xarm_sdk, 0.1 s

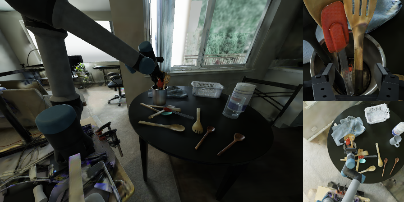R 636 46 236, 57 16 -81, 23 -97 -3, 50. Camera 70 -490 444, 59 66 -46, 74 -68 -3
arm.set_servo_cartesian([635.5, 46.3, 235.7, -178.1, -36.0, 12.2])
arm.set_gripper_position(501)

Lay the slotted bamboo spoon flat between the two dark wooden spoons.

arm.set_servo_cartesian([635.5, 46.3, 235.7, -178.2, -36.0, 12.3])
arm.set_gripper_position(242)
